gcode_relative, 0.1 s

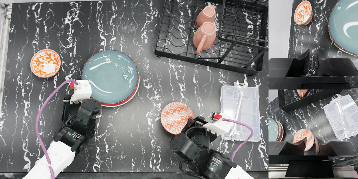R 244 -171 112, 82 -25 -52, -42 -88 -23, 35. L 308 265 91, 71 40 -57, 15 -89 -44, 21. Camera 123 39 1025, 25 0 -97, -1 -100 0

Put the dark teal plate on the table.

T1 G91 G1 X0.0 Y0.0 Z0.0 A0.0 B0.0 C0.0 S33.8
T2 G91 G1 X-0.6 Y-1.4 Z0.1 A0.7 B0.0 C-0.7 S20.4
